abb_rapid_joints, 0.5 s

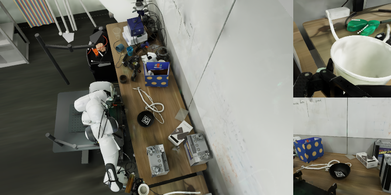R joints -67 54 -5 -96 116 125 32, 375 -654 152, 87 -32 -37, -35 -94 -1, 84. Camera 378 -762 1980, 3 46 -89, 100 -8 0
MoveAbsJ [-67.2,53.8,-4.6,-96.2,116.0,125.0,31.6], vmax, fine, tool0;
g_MoveTo 84.0;

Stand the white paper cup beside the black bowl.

MoveAbsJ [-67.2,53.8,-4.7,-96.1,115.6,124.8,31.3], vmax, fine, tool0;
g_MoveTo 84.4;
